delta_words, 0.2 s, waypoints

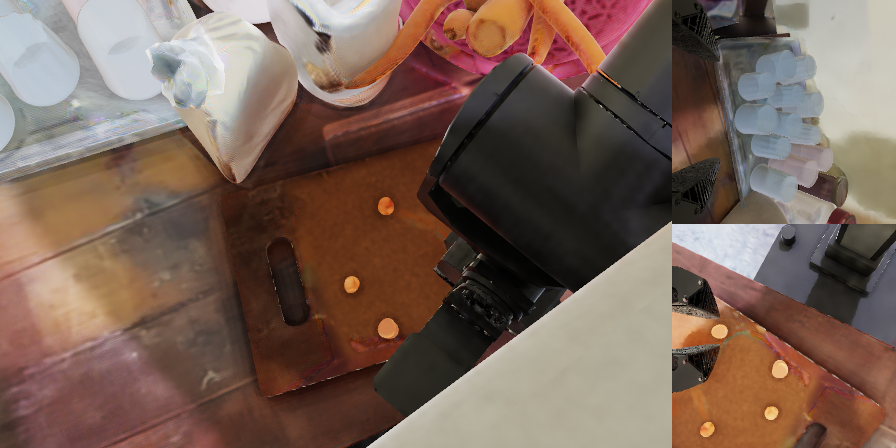R 119 795 100, 0 100 0, -77 0 64, 25. L -338 651 97, -6 59 81, 100 -2 9, 92. Camera 835, 0 98 20, 100 0 0

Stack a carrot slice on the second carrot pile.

R down 5 near 1 tipaway 0
